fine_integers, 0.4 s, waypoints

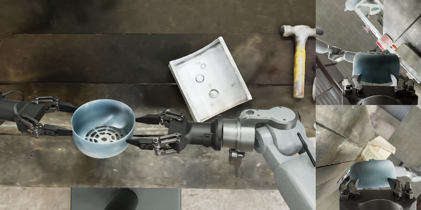R 385 -137 185, 4 99 -13, -62 13 77, 72. L 406 -1 186, -15 -99 1, 63 -10 -77, 72. Camera 415 -213 804, 4 4 -100, 0 -100 -4
38474,-13744,18542,-6531,19653,16956,7164,40611,-97,18577,8067,18039,-19240,7166

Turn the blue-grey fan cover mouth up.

38973,-13242,16042,-10898,19221,13811,7060,40612,-597,16077,13055,16957,-16240,7052
